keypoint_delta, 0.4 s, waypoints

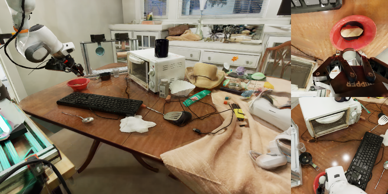R -436 319 968, 24 84 49, -91 2 41, 44. Camera 417, -1 46 89, 100 3 0

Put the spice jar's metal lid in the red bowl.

R493515510460500520534497487
